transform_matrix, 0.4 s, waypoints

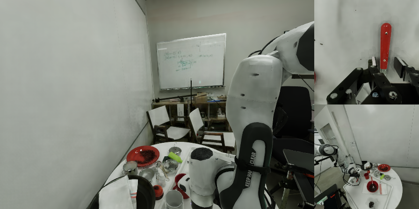R 493 197 27, 0 2 -100, -54 84 2, 34. Camera 394 566 632, 56 -79 -24, -82 -56 -8
matrix: -0.844 -0.537 0.004 0.493 -0.537 0.844 0.020 0.197 -0.014 0.015 -1.000 0.027; gripper: 0.034

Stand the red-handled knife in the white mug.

matrix: -0.839 -0.544 -0.004 0.493 -0.544 0.839 -0.002 0.198 0.005 0.001 -1.000 0.022
